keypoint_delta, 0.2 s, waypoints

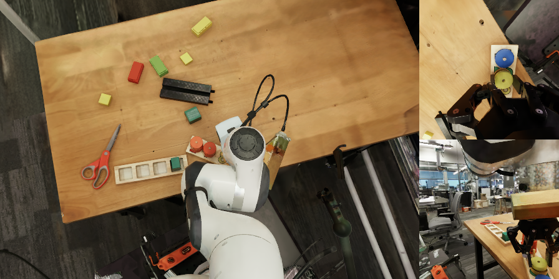R 78 1078 224, 2 99 11, -36 11 -93, 36. Camera 1118, 0 97 26, 100 0 0

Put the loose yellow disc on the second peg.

R501505514483507441508494509
